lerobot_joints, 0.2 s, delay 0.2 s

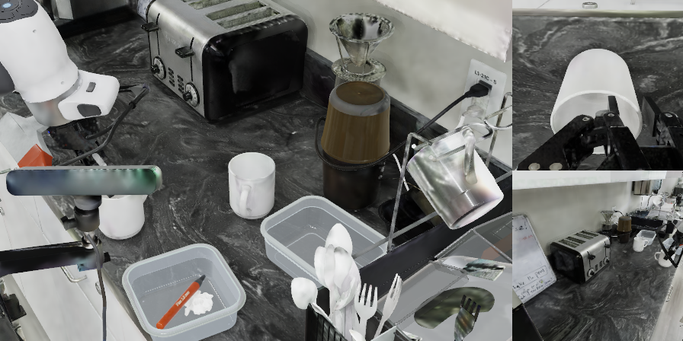R joints 3 -8 -30 -161 13 168 -43, 393 -185 73, 27 0 -96, -3 100 -1, 30. Camera 91 -1063 761, 45 66 -59, 83 -56 0
{"j1.pos": 2.9, "j2.pos": -7.7, "j3.pos": -29.7, "j4.pos": -161.2, "j5.pos": 13.2, "j6.pos": 168.4, "j7.pos": -42.7, "grip.pos": 34}

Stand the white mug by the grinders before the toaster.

{"j1.pos": 4.5, "j2.pos": -7.2, "j3.pos": -30.3, "j4.pos": -160.2, "j5.pos": 16.2, "j6.pos": 167.7, "j7.pos": -43.8, "grip.pos": 0}
